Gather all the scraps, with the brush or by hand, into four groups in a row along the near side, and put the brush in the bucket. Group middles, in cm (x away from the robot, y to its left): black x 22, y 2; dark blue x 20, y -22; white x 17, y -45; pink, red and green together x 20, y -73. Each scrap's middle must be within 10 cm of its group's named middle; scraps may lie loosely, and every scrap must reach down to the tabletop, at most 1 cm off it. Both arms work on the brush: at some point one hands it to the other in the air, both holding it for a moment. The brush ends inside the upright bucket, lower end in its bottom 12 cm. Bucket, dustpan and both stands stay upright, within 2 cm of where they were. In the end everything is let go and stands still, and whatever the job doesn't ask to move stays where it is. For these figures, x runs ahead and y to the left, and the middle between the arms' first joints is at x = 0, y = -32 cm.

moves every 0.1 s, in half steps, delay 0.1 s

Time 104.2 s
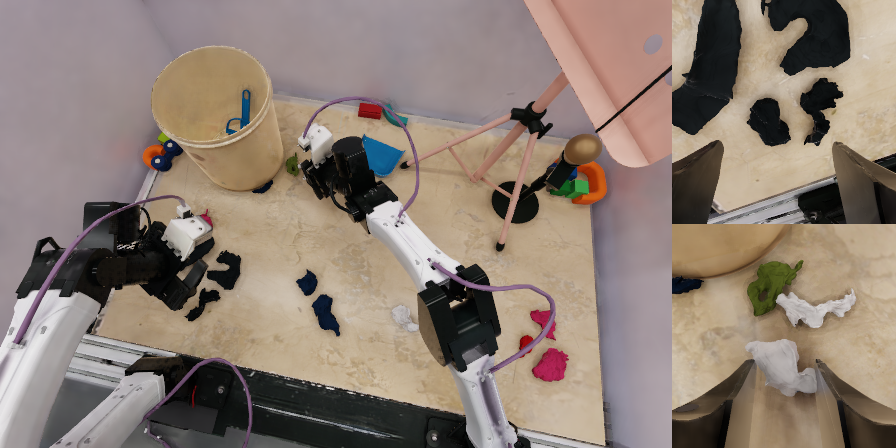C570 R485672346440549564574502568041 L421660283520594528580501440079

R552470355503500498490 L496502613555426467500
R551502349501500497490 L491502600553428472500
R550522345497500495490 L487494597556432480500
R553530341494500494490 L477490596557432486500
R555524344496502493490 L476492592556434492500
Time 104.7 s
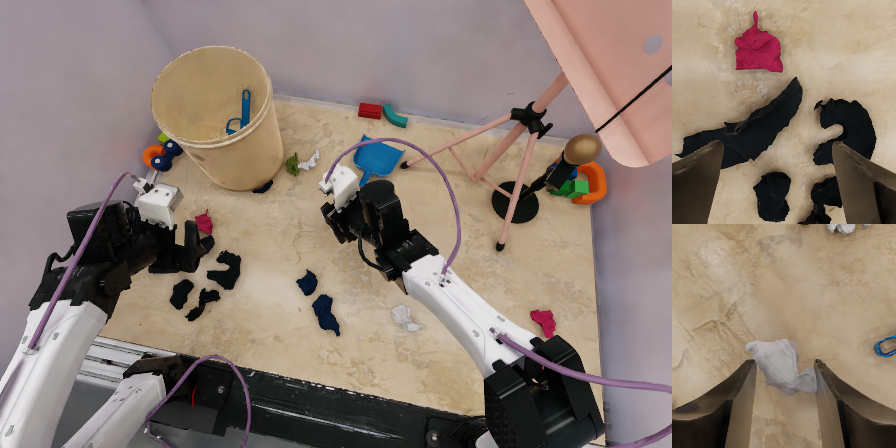C570 R497665315442553561573502568041 L419661301514578561598499479079

R556516346497502495490 L481494587553438495500
R558518342496502493490 L486498581547448497500
R561528339491502494490 L487504574541454498500
R557532352491502494490 L493524554526466500500
R555538361489502493490 L500536535513478502500
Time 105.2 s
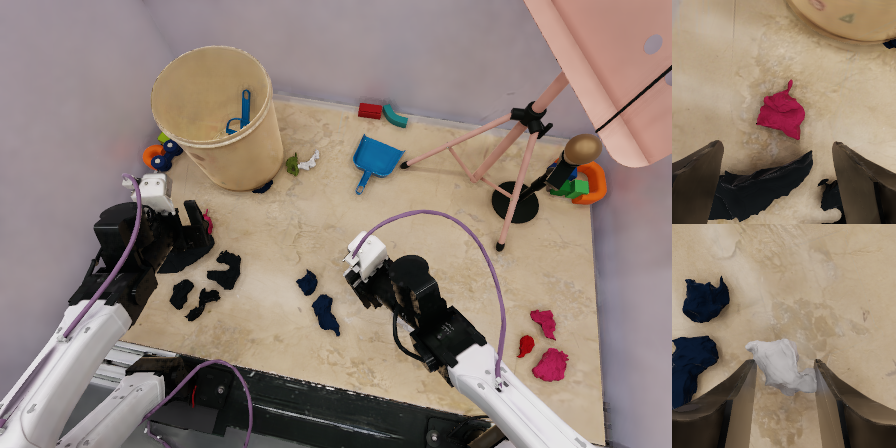C570 R509663283442555560572501569041 L417663313495563578600498507079

R547548382490504492490 L501526521508486502500
R543558394490504492490 L498514513508490502500
R532576415492502495490 L497506507510492501500
R525588430496502498490 L499508503507494500500
R518596449495502496490 L500510500505494501500
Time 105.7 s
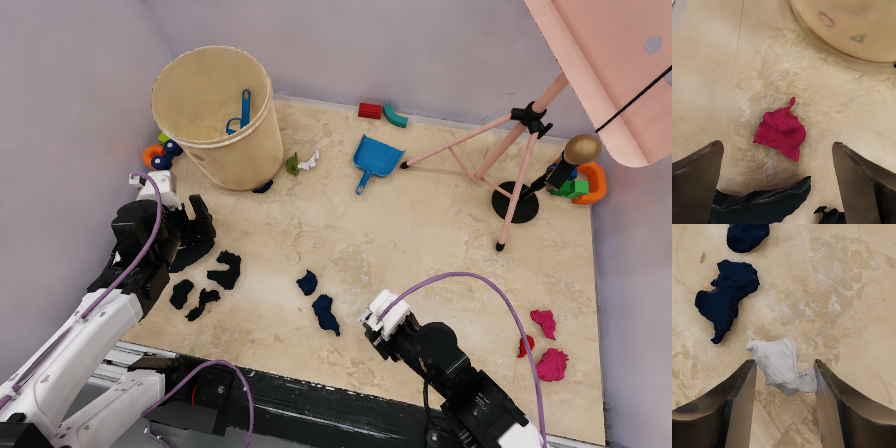C570 R516666262441554560572500570041 L417666316490560579599499513079

R511588465496500498490 L502510499505496501500
R509570480496502498490 L500508500
R511564484494502494490 L499504503
R508550486494502494490 L499498505
R505536490495500496490
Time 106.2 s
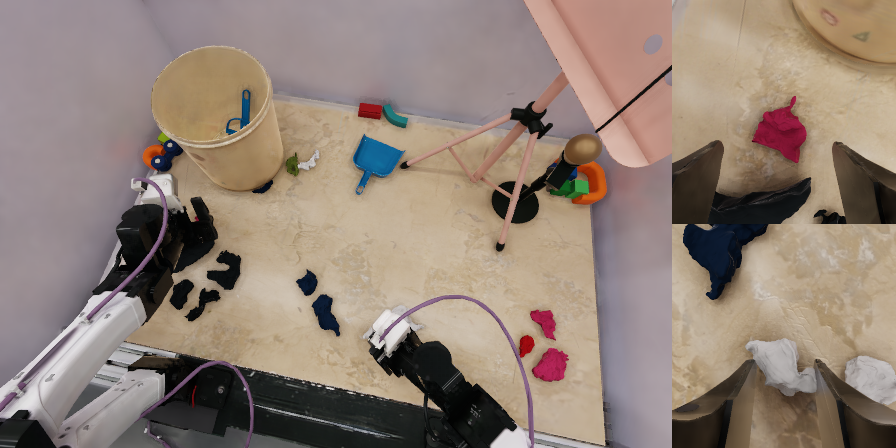C570 R519678255442557558571501570041 L418667316489559580599499515079

R506530491
R506530491 L501504497
R508532490495502496490 L501504497
R508532490494502494490 L501504497
R508528490494502494490 L501504497
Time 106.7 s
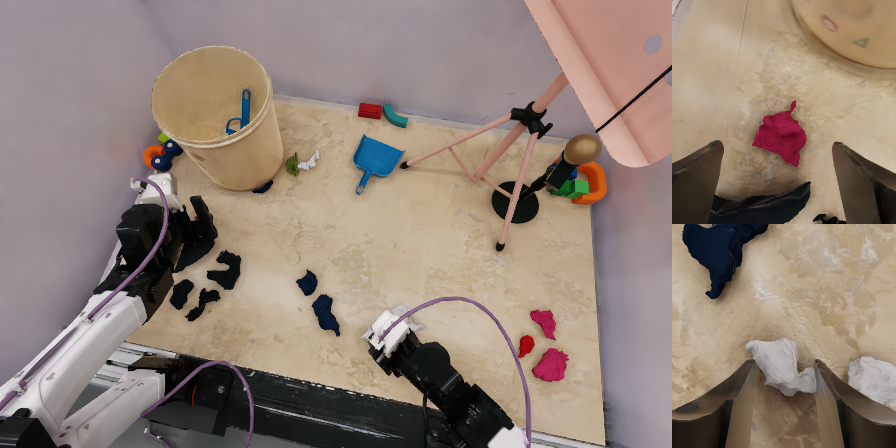C570 R519679255442557558571501570041 L417667317488558581599499515079

R504514495 L501504497
R500504500 L501504497
hold
hold
hold
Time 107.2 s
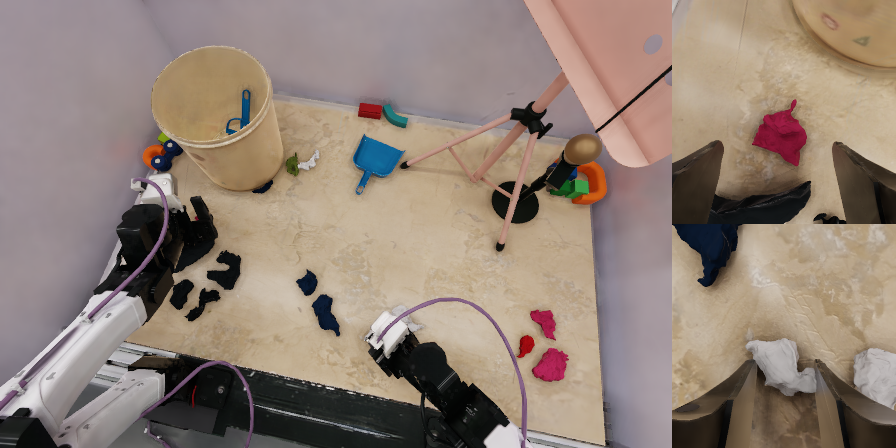C570 R519682254443559558572501570041 L417667317488558581599499515079

hold
R502502496499500498520 L502504518506500499500
R504502495499500498520 L501506537513500499500
R512502485492498495520 L501530539513500499500
R523502476487498489500 L500542535511500498500
R532484471485500488500 L499542522509500499500
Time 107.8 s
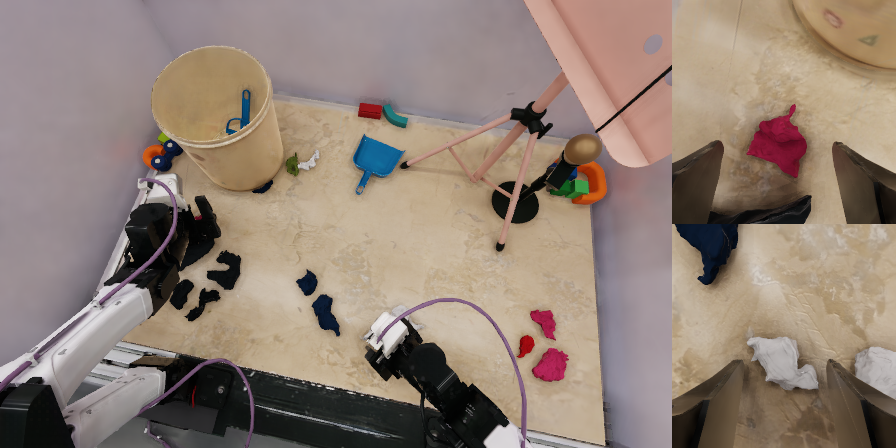C570 R520682253444561557572501570060 L417675319488559580599499516079

R537466473484500486500 L498534515506500499500
R546438483488516488500 L497520511507500500500
R559420492491530489500 L498514508504500500500
R576414486492540491500 L498502508
R593416483491550489500 L498494508
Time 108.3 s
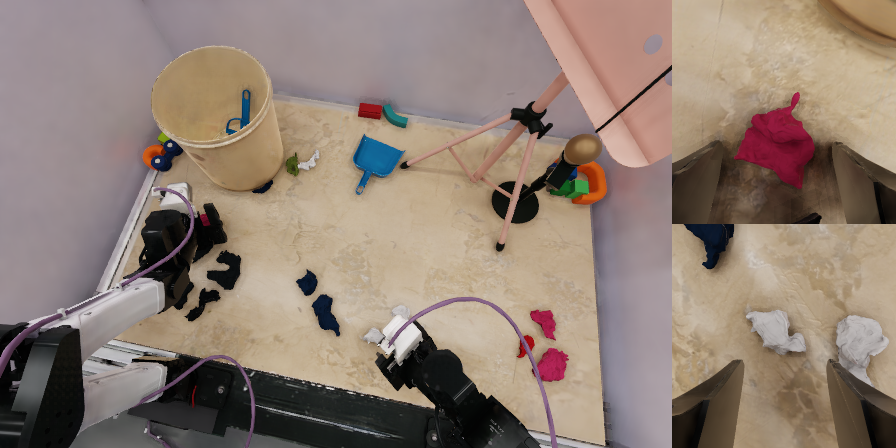C570 R525672251449563559576501565060 L417682319488560579599499516079

R615416477491560489500 L497494507
R629414473493568488500 L497494507
R642406467494576490500 L497494507
R647400464495582491500 L499494505
R639394462495578491500 L499496505
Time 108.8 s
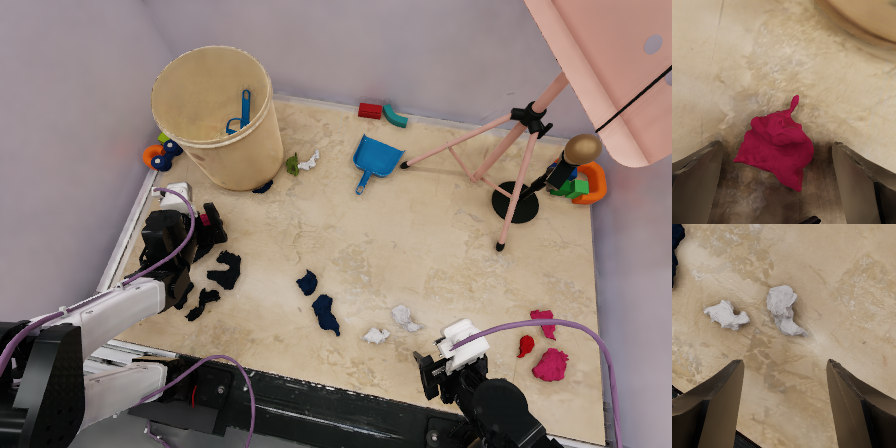C570 R543652250473560575594500533060 L417682319488560579599499516079

R629396458493570493500 L499496503
R626390461495570496500
R626388465498572497500
R609398471496556498500
R587412473493538500500
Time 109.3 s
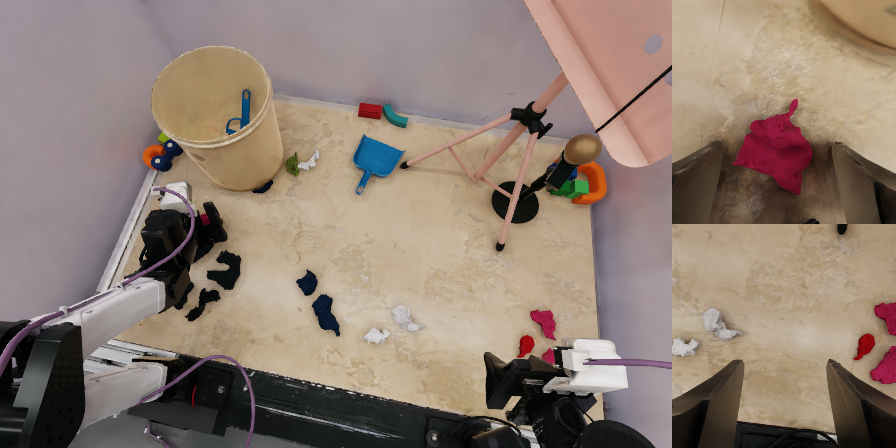C570 R567628247512556582599501485060 L418682320488559580599499516079

R571426475493524500500
R555432478494514501500
R545444482496512500500
R543450483498514501500
R520468487
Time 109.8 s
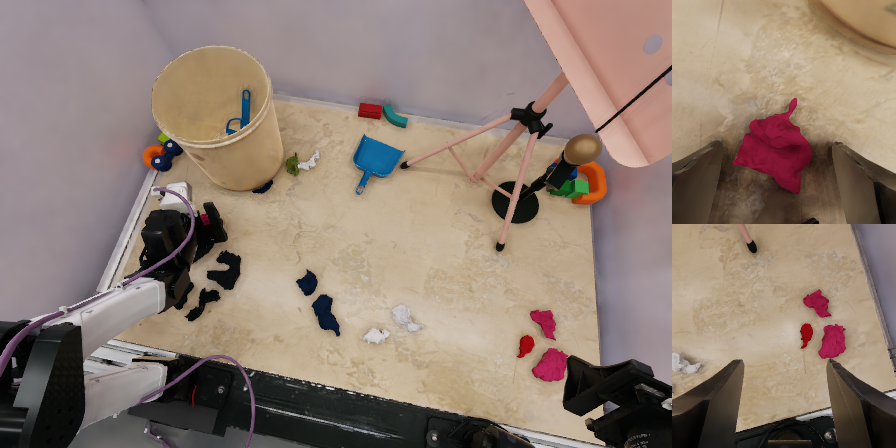C570 R588612243540556573587501451060 L418682319488559580599498516079

R500480493
R485490495498490501500
R481490495498488501500
R484490496500490500500
R486488497500492500500
